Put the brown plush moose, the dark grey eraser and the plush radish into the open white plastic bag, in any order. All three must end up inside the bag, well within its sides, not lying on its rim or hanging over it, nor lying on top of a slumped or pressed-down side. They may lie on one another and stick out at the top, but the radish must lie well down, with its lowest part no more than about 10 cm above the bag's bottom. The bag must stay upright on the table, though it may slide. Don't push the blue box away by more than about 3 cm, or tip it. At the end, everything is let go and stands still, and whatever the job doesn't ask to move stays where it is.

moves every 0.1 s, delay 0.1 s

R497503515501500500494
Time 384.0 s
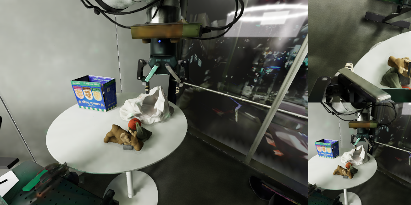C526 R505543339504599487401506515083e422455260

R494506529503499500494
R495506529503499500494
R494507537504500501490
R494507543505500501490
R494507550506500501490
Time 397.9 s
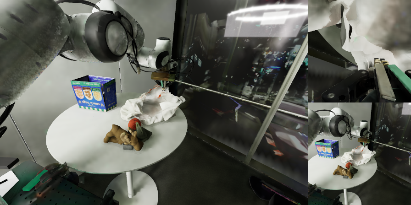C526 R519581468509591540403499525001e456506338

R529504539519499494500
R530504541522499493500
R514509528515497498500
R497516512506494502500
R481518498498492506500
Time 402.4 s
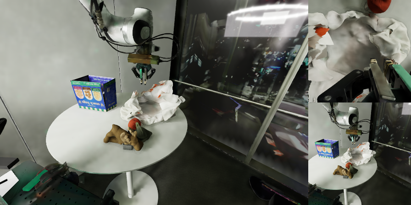C526 R483560429498598519400497507013e439467309

R508498502501502496500
R506498503501502496500
R504499502
hold
hold
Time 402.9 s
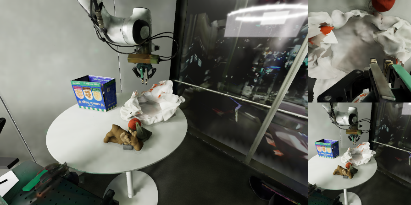C526 R485560430502598520400500509013e439467309

hold
hold
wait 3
R498502497500508501507
R497504494500516501507
R496506491500523500509
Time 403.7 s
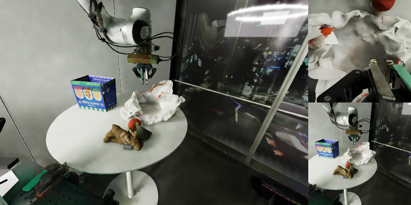C526 R485560429503598520401500514018e438466309

R495507489500526500500
R494507488500527500506
R495506488500527500500
R495506488500527500505
R496506488500528500500
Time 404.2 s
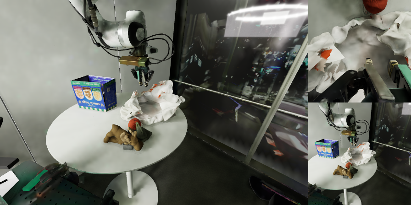C526 R483563426510598517412501548027e436465307

R496506488500528500505
R496506488500528500500
R496506488500528500506
R496506488500528501500
R496507487500527501506
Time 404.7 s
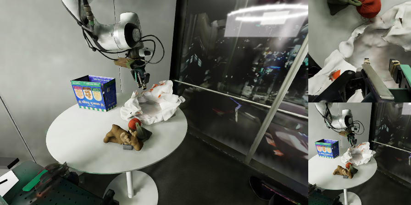C526 R482566422516598513436500576036e434464306

R496508487500527501500
R496508486499528500506
R495509486499528500500
R495509485498528500507
R494510485498528501500
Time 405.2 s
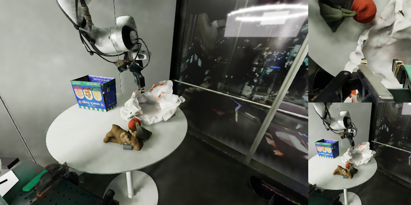C526 R480569418519598509466498594042e433464306

R495510484497528501505
R495511484497528501500
R496513485497528501505
R496515486497528501500
R496517487497528501500
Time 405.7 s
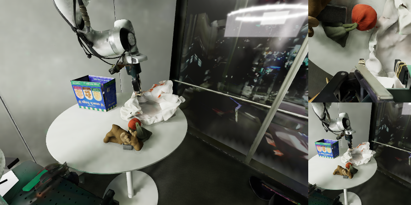C526 R478573413520598502502498600050e432464307

R496519488497529500500
R496521489497529500500
R496522489497528500500
R496524489497528501500
R496524489497528501500
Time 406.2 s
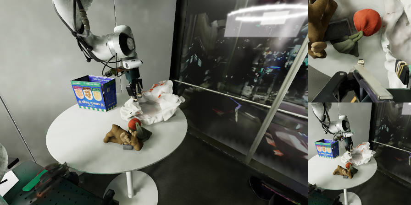C526 R477580409519598495537497593050e431465309

R495526489497529502500
R493526490497529502500
R492526491498527503500
R491524493498524503500
R492521494498521503500
